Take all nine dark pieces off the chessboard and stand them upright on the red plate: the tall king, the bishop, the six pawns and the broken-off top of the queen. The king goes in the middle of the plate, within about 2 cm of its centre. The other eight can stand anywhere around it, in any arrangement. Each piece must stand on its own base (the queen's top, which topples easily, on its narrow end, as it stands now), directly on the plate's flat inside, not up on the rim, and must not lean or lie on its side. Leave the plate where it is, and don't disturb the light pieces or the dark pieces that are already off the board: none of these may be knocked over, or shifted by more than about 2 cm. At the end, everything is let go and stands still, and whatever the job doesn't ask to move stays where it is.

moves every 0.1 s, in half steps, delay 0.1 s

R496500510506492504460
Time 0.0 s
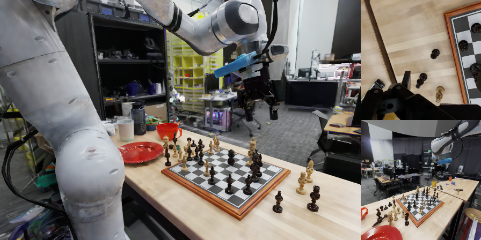C515 R556541385509596474460528587083e447460342

R494500520514484508460
R489514536530466516460
R487524548544450521469
R489574542542452519478
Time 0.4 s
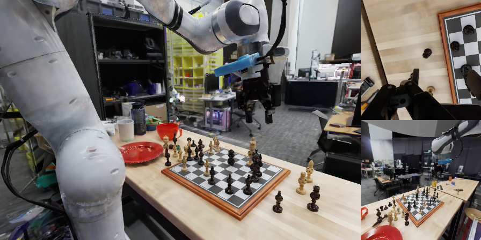C515 R555542388506598482451519585059e448460341

R488620532534462513487
R490658522520476508500
R490678518512486504500
R494662514506492502500
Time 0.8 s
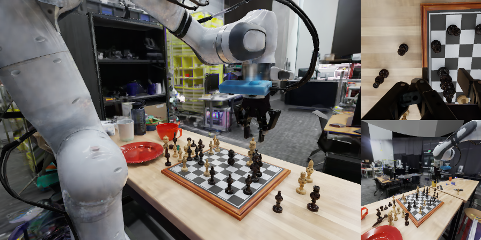C515 R554558392500600497436502577041e451460341

R498638512506496500500
R502594508
R504562506
R504528506
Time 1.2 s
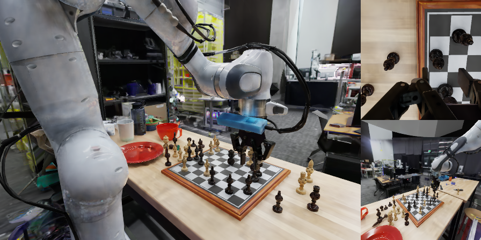C515 R553581393499600498435501576041e458461345

R504508506
R504498508
R504496508
R504498506
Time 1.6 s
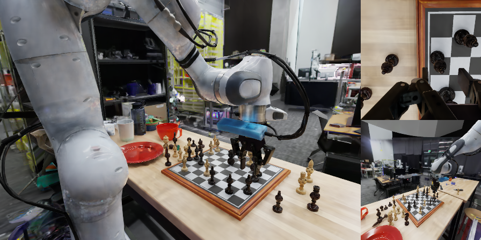C515 R553582393500600498435501576041e460461346

R502498504
hold
hold
hold
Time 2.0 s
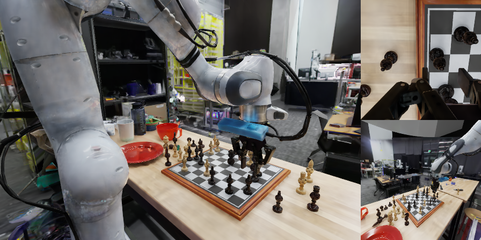C515 R554582394500600500435500576041e460461346

hold
R500516500
R502532502
R502552502
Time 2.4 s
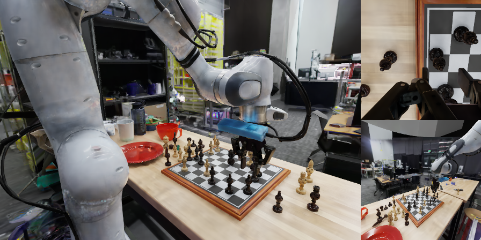C515 R554583394500600501434500576041e460461346

R502568502
R504568502
R504564502
R506548502
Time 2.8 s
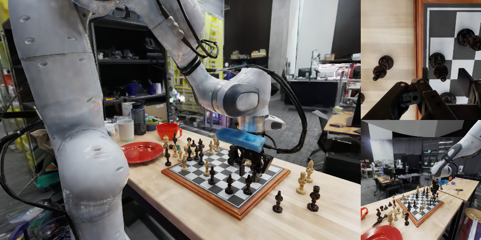C515 R553591394501600501435500576041e464461349

R506534502
R506520502
R504510502
R504506502
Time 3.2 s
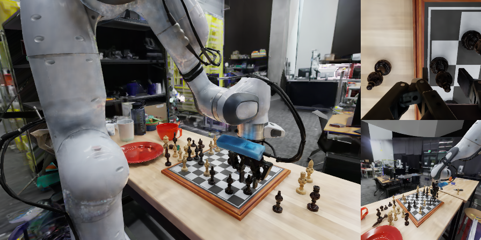C515 R553595394500600501435500576041e466462351

R504504502
R502506502498500500460
R502506500498500500460
R502506500498500500461
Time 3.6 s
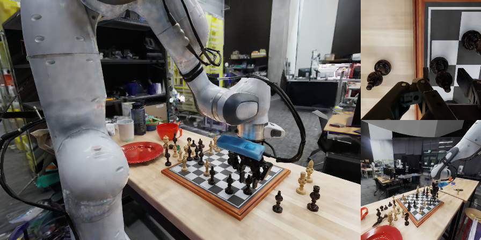C515 R553595394500600501434500576030e466462351

R504506500498500500470
R504506500498500500478
R504506500498500500479
R500478500498500502479
R496452498
R472406522
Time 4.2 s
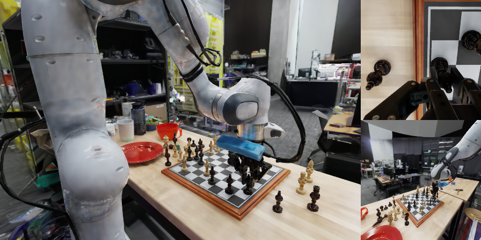C515 R553595394500600501434500575021e466462350

R449364545
R413354579
R386362600
R364392612
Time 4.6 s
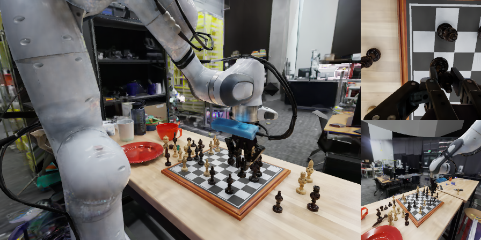C515 R546578405500600502433499574021e457461346

R354418614
R352442616
R352456616498506502490
R354468618496506502490
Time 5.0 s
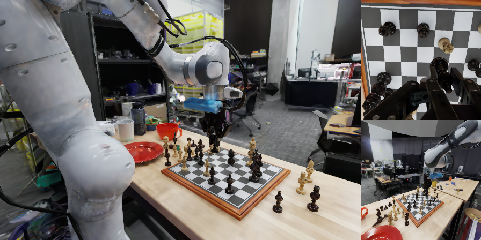C515 R524569426501600502432499574021e448460343

R356472618496506502490
R358476622496506502490
R360480626496506504490
R362486628494506504490
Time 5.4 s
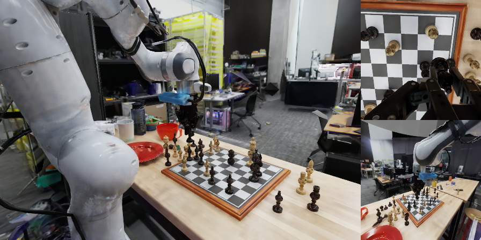C515 R505566443502600502432500574021e446460344

R364492632494506504490
R364496634494506504490
R366500636494506504490
R370510638492506504490
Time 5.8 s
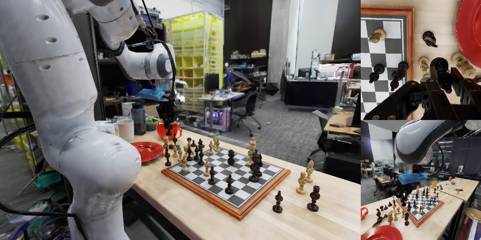C515 R479566465500600503432498574021e449461354

R374518638492506502490
R384544632492506500490
R392566628492506500490
R425588597492506500490
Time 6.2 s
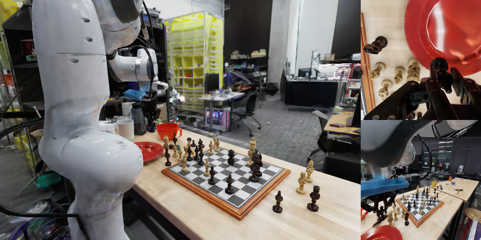C515 R459571484500600502433498574021e455465369

R455602573494504500490
R487586544
R502564526
R508528516500506496490
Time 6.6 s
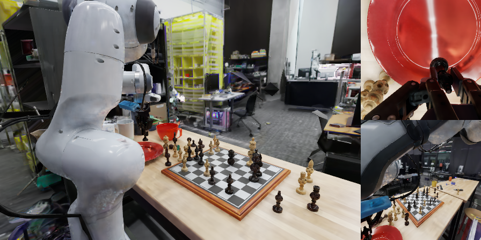C515 R452586491498600499433499574021e461470382

R510502512502504494490
R508488510502504494490
R508484508502504494490
R508484506500504494490
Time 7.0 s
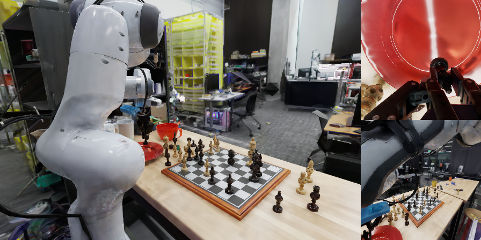C515 R453588492497600500433498574021e462472384

R508486504500504494490
R508488500
R506492496
R504494494
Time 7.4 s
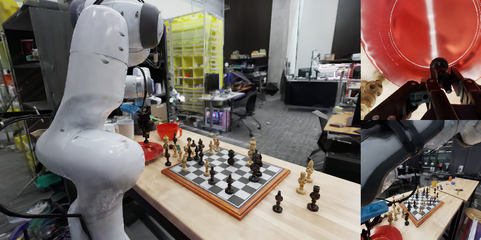C515 R453587494499600501434499575021e462472384

R502496492
R502496494
R500498494
R500498496
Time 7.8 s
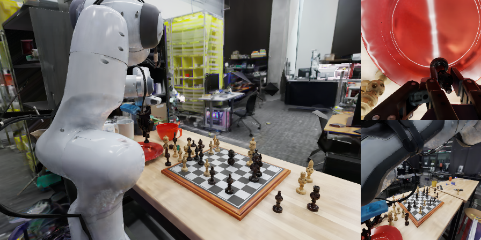C515 R454587493500600500434500576021e462472384

hold
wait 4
R502518502502500500490
R506534506504500500490
R506554506
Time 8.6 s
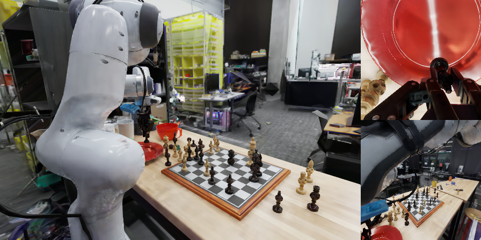C515 R454587493500600500434501575021e462472384

R502572508
R498574510
R496572512
R496554514
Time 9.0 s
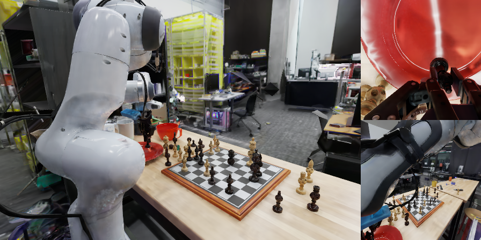C515 R455595492501600499434501575021e463473387

R496540514
R496526514
R496518514
R496514514506500502521
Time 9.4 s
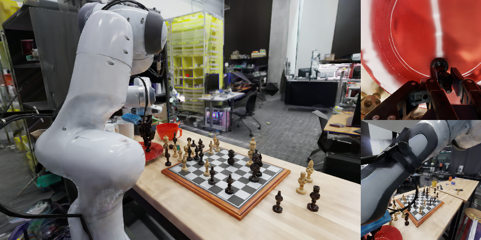C515 R455598492501600499434501575021e464475389

R496516514506500502521
R498514510504500502521
R498512504502500502514
R500482494498500502506
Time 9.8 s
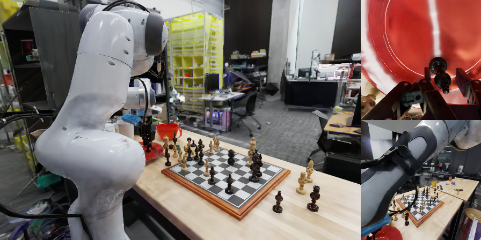C515 R454600493500600501434499575042e465475389

R500452486494500500500
R516396478
R530346468494502500500
R563328443496506502500
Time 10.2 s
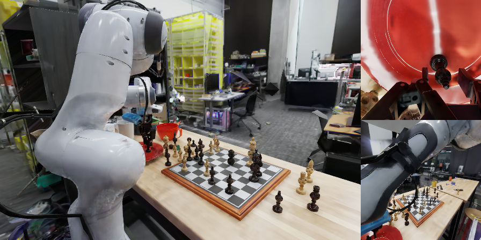C515 R456593493501600501435500576041e463473385

R595334419498510502500
R622378392498514504500
R638422374496518504500
R644462362496522504500
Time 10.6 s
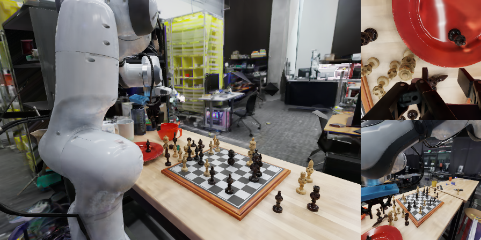C515 R474572484502600502442499582041e460466372

R642486360496524504500
R636502364496522506500
R630510372498518506500
R600532400500510506500
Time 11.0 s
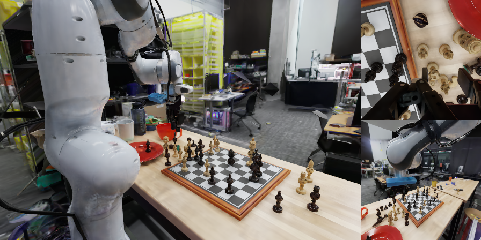C515 R499572466502600499454502589041e458463363

R571550425502504504500
R529552458
R502548478502498504500
R490530494502496504500
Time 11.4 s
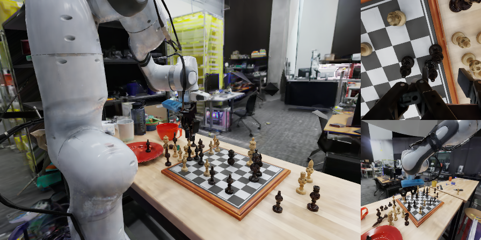C515 R509579457502600499458502591041e459462361

R490514498502496504500
R492502502502496504500
R494498502502496504500
R494498502502496504500
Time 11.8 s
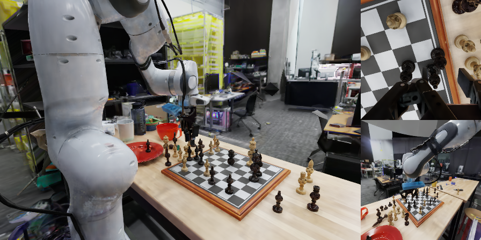C515 R508582456502600499458502591041e460463361

R494498502502496504500
R494498502
R494498500
R498498500
R500498498
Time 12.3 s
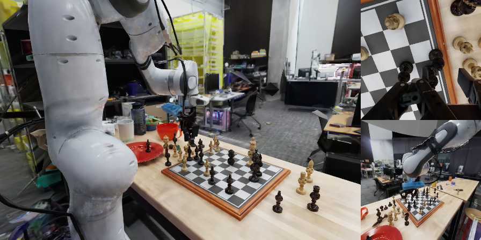C515 R508582457500600500456500590041e460463361

hold
hold
hold
hold
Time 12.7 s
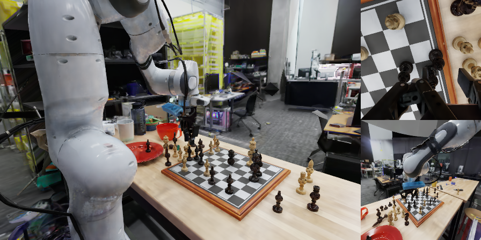C515 R508582457500600500456500590041e460463361

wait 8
R500516500
R502534502
R504554504
R504570506
R506574508
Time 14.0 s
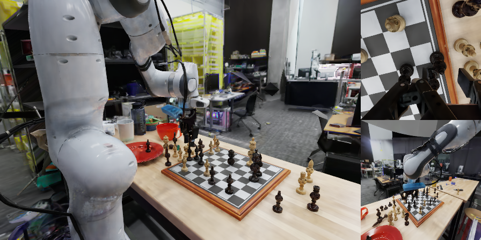C515 R507586456499600500456499590041e461463362

R508568508
R510552510
R512538510
R512526508
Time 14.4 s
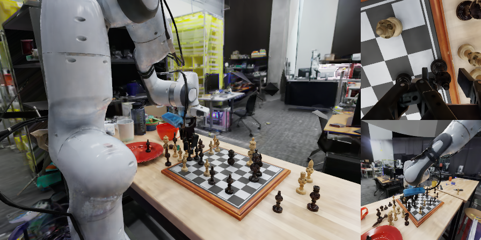C515 R507593456498600501456499590041e464464365

R510516506
R510512506
R510512506
R510512506498500496460
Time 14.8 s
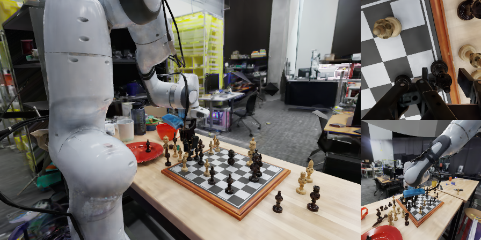C515 R507594456498600501456498590041e465464366

R510514506498500496460
R508512506500502496461
R506510506500502498470
R504506504500500498478
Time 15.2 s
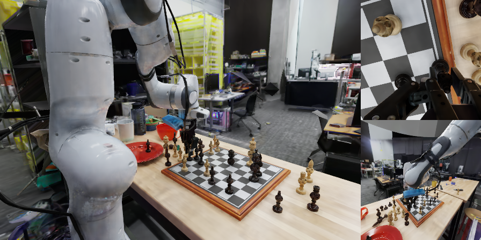C515 R507595456500600501456499590021e465465366

R504506504500500498479
R502482500498500500479
R498456498
R490402500
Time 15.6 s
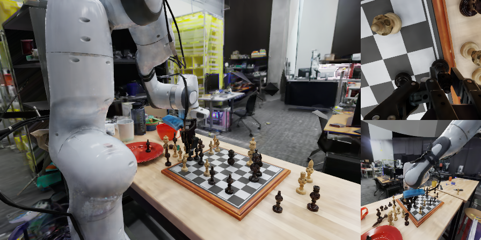C515 R508595457500600501456499590021e464464365

R480350500
R444320509
R408312515500496502490
R358356524500492504490
